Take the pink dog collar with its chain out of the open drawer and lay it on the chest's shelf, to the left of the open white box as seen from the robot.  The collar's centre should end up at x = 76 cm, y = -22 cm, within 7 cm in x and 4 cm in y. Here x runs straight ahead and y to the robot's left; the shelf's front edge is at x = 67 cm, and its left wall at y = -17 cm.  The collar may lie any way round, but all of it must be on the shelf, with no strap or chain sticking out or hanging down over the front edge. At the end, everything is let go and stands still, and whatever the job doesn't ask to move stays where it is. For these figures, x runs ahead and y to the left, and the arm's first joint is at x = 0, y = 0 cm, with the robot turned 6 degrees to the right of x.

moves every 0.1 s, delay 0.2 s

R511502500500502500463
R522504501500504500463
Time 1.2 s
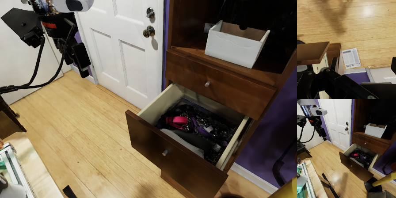C544 R447577359499600501429499570088e362495276

R536509501500507499466
R547512501500510498476
R546512501499510498486
R548514501499512498500
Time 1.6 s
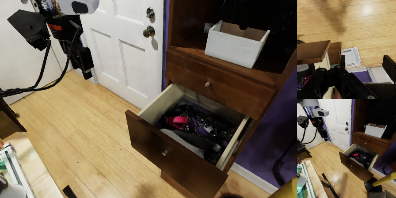C544 R452580359500600502432498573055e365494278

R549514501499513498500
R551515501499514498500
R552517500499516498500
R553518499499517497500
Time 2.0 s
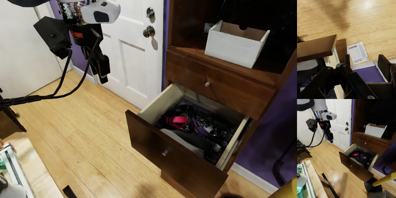C544 R465584360501600503441498580050e372492285

R553518499499517497500
R552519499499518497500
R552520499500518497500
R551520500500518497500
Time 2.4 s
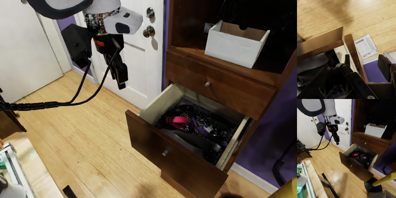C544 R478590360503600503455499589050e381492292

R551522500500518497500
R551523500500518498500
R550524501500518498500
R549526502500517498500
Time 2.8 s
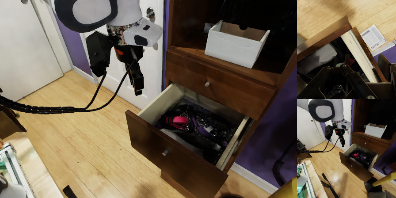C544 R491597360506600504471498596050e390493299

R548528503501516498500
R546529504501516498500
R544532504501515498500
R543533506501514498500
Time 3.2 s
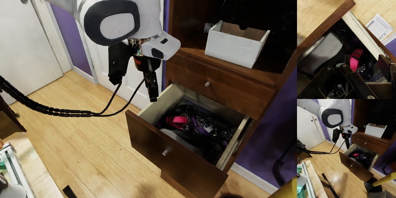C544 R503605360508600503486498599050e401495305

R541534507502512498500
R537534507502509498500
R532531507502507499500
R527527506501505499500
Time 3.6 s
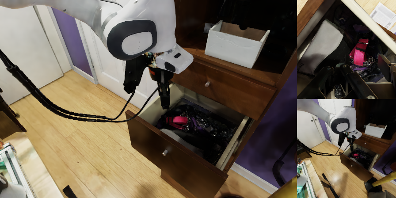C544 R514615362511599503496497600050e410499311

R523522505501504499500
R518515504501503499500
R514512503501503500500
R512510503
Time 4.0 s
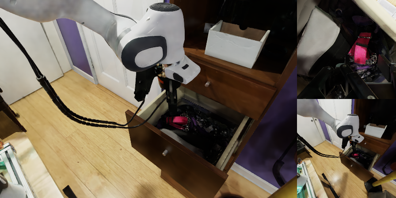C544 R519623363511599503499498600050e417503315

R510509503
R509509502
R509510502
R509510502
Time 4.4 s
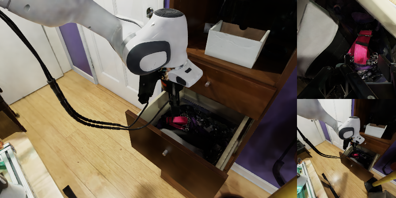C544 R521626364511599502499498600050e419505316

R508509502
R507506502
R506503501
R506501501
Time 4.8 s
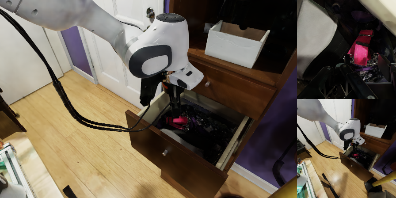C544 R522628364511599502500498600050e421507317

R505500501
R504500501
R502501501
hold
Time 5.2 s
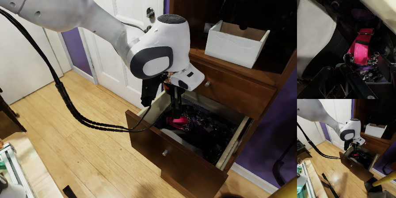C544 R523628364511599503501497600050e421507318

hold
hold
hold
hold
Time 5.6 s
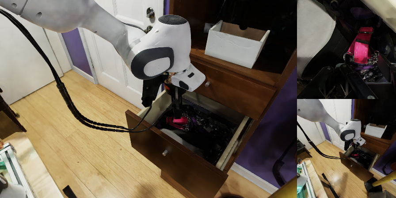C544 R523629364511599503501497600050e422507318

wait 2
R500508500500501499500
R500517501500503499500
R501527502500504500500
R501533503500505500500
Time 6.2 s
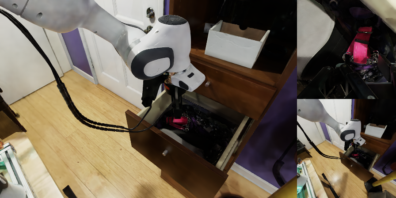C544 R524630365512599503503496600050e423508318

R501529503500505500500
R502525504500503500500
R503519504
R503515504
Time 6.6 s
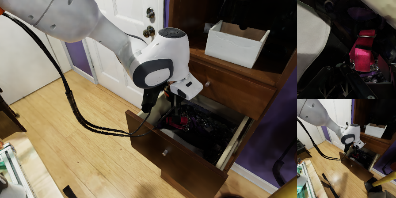C544 R524639365512599503507496600050e426511320

R503512504
R502509503
R502508503
R502508502
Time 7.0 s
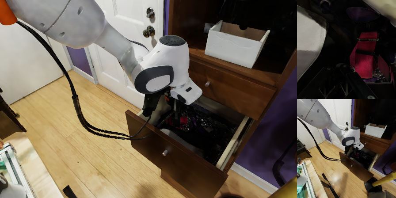C544 R524643366512599503508496600050e428514322

R502509502
R502509502
R501506502
R501504502
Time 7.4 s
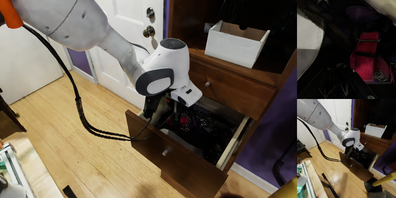C544 R525646366512599503508496600050e429515323

R500501501499500500460
R500500501499500500460
R500500501499500500460
R499501500499500500463
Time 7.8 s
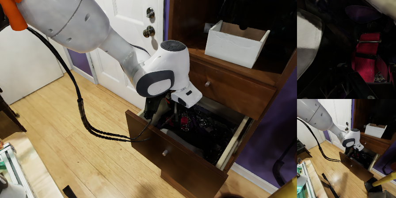C544 R525646366512599503508496600037e430516323

R498502499499500500471
R497503499499500500472
R497503499499500500472
R497503498
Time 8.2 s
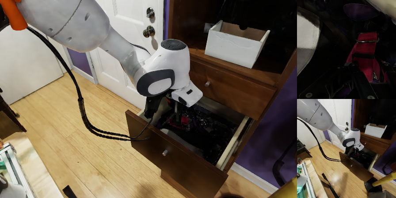C544 R526646367512599503508496600028e430516323

R497503498
R497503498
R497503498
R497503498
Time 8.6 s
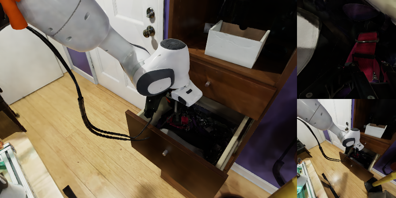C544 R526646367513599503508496600028e429516323

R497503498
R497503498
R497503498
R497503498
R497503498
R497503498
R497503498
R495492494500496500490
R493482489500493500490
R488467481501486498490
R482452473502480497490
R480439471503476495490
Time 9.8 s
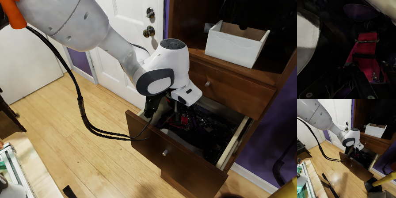C544 R525645366512599503505497600028e428514322

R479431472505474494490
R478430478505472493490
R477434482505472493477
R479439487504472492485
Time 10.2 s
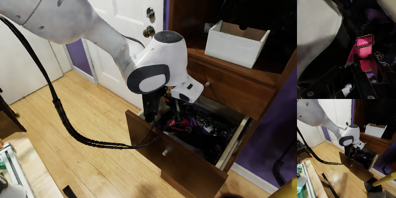C544 R522631359515599508482495598015e421506315

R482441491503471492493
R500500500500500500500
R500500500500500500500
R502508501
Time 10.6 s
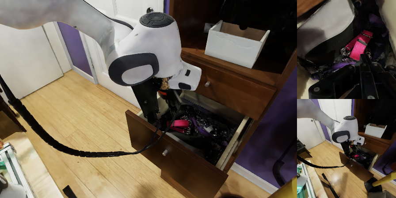C544 R519618356518597514461494592001e413500309

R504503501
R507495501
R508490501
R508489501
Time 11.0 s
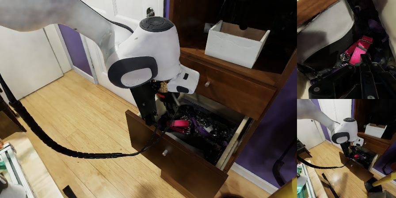C544 R517623356516598513463493593001e413500309

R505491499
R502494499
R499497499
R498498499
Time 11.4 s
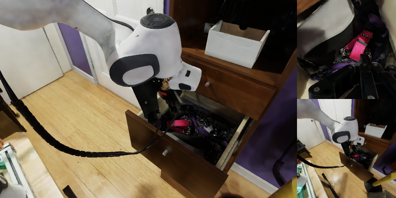C544 R520621357518597514463494593001e414500309

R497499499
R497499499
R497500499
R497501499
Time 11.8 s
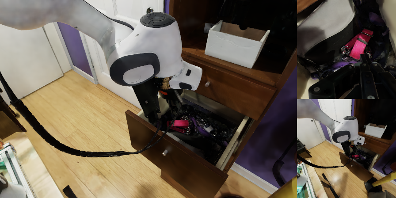C544 R520620357518597514463494593001e413500309

R497501499
R497501499
R502506503500507503540
R508510506500514506540
R509510507500512505540
R515512510499515506537
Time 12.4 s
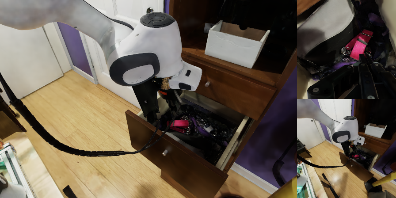C544 R519621356517598513469493595013e414500309

R518514512499516506528
R518514512498515506519
R519514511498513505509
R518514510498511504500
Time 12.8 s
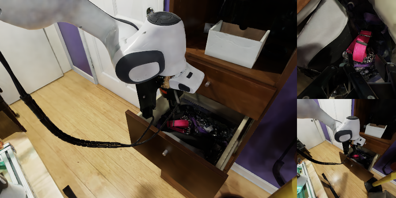C544 R520622358513599510484492598050e416502310

R518513510498510504500
R517513509499509503500
R517512509499508503500
R515512508498507503500
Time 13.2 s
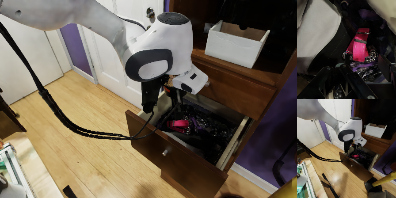C544 R523624360510599508495492600051e420505313

R513510508498504502500
R511508507
R509507506
R508506504
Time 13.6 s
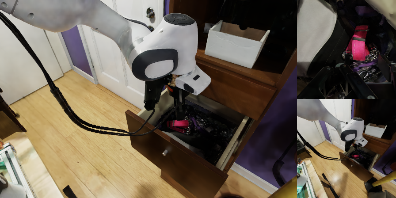C544 R524626360509599507501493600051e422506314

R508506504
R508506504
R507506504
R505505503
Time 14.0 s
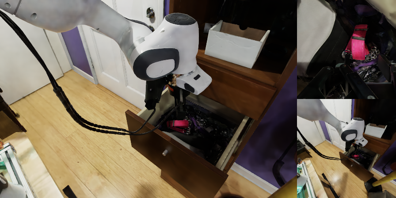C544 R525626361509599506501493600051e423507315

R503503502
hold
hold
R499498499
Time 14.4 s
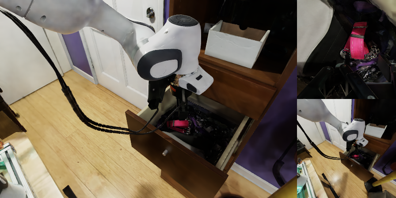C544 R527628362509599505501494600051e424508316

R498498499
R498498500
R498499500
R498499500
R498499500
R498499500
R498499500
R498499500
R498499500
R498499500
R498499500
R498499500
R498499500
R498499500
R498500500
R498500500
hold
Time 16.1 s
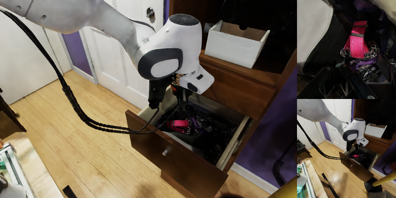C544 R527627362509599506501494600051e424508316

hold
hold
hold
hold
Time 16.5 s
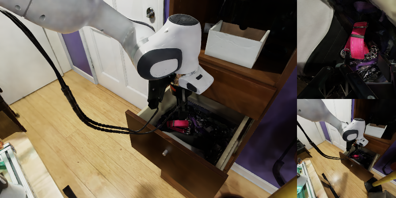C544 R526628362508600506501494600051e424508316

R499510501
R498520501501500501500
R498531502
R502536502500500500500
R506535502
R508532503
R509528503
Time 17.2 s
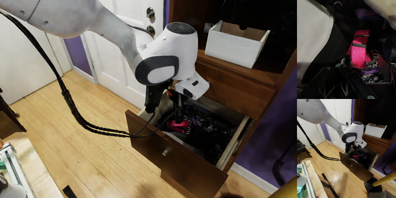C544 R523635361506600505502495600051e425510317

R510524504
R510521503
R510517503
R510516503
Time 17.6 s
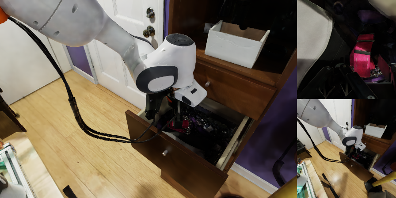C544 R523641362506600505502495600051e428512318

R510515504
R510516504
R510517504
R511514504
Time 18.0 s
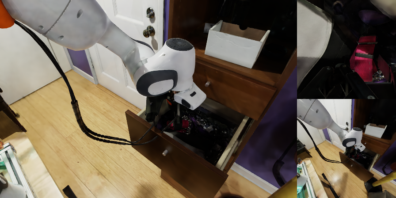C544 R523643362506600505502495600051e429513319

R511512503
R511509503501499499460
R511507503501499499460
R511507503501499499460
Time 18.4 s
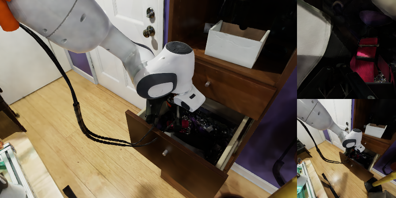C544 R523645362506600505502495600047e430514320

R511507503501499499463
R510508502500498499473
R508509501500498499474
R505509500500499500475
